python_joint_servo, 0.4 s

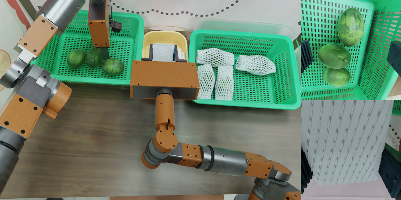R joints 132 -115 18 75 -33 -92 72, 545 53 226, 93 -4 -37, 5 100 1, 55. L joints -158 -98 136 -30 -46 102 58, 620 224 138, -21 0 -98, -98 -4 21, 82. Camera 186 106 823, 34 -3 -94, -2 -100 2
right.servo_j([2.311, -2.005, 0.319, 1.309, -0.582, -1.610, 1.248])
right.gripper.move(0.055)
left.servo_j([-2.766, -1.711, 2.382, -0.520, -0.796, 1.777, 1.020])
left.gripper.move(0.082)

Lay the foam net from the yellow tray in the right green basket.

right.servo_j([2.327, -2.002, 0.442, 1.320, -0.572, -1.665, 1.264])
right.gripper.move(0.053)
left.servo_j([-2.761, -1.707, 2.381, -0.537, -0.798, 1.779, 1.019])
